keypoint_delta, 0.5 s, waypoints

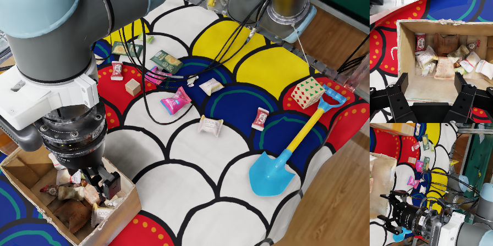R -151 556 186, -8 99 -14, -80 2 61, 74. Camera 744, 4 87 49, 100 -4 0

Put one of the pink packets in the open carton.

R566498626501502499514504527
